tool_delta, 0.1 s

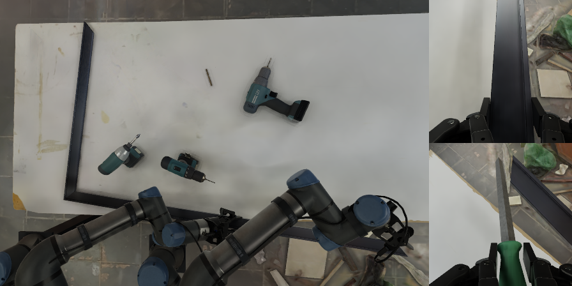R 470 963 -254, 46 83 -31, -70 13 -70, 30. L 8 1111 -318, 73 68 -6, -8 0 -100, 45. Camera 1199, -8 100 0, 100 8 0

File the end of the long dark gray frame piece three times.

R491500485500500500470 L500500500500500500460
